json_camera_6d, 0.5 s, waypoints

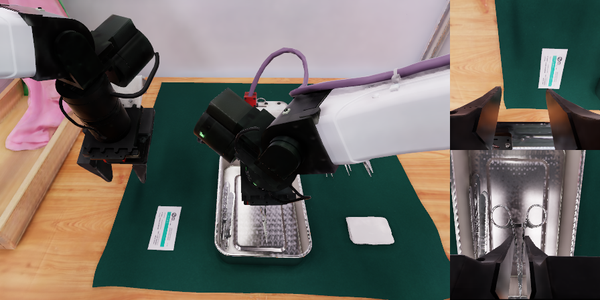R 65 78 515, 6 14 99, 100 -3 -5, 14. L -167 39 500, 2 47 88, 100 1 -3, 55. Camera 494, -1 -71 -70
{"right": {"position": [0.065, 0.078, 0.515], "rotation": [-0.026, -0.990, 0.137, 0.998, -0.034, -0.052], "gripper": 0.014}, "left": {"position": [-0.167, 0.039, 0.500], "rotation": [0.024, -0.885, 0.465, 1.000, 0.013, -0.026], "gripper": 0.055}}

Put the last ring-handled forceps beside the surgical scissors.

{"right": {"position": [0.061, 0.060, 0.502], "rotation": [0.002, -0.995, 0.103, 0.999, -0.001, -0.034], "gripper": 0.000}, "left": {"position": [-0.167, 0.039, 0.500], "rotation": [0.024, -0.885, 0.464, 1.000, 0.013, -0.027], "gripper": 0.056}}
